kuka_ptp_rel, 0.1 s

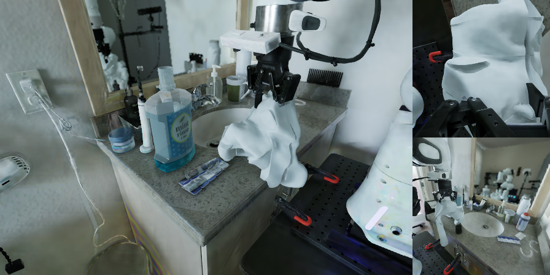R joints -9 -48 25 -164 20 118 104, 288 80 168, 0 -1 -100, 96 -28 0, 56. Camera 52 532 371, 61 -62 -50, -72 -69 -3

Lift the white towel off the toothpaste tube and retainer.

PTP_REL {A1 -0.05, A2 0.01, A3 0.04, A4 0.01, A5 0.03, A6 0.00, A7 -0.03}
GRIP(16.1)
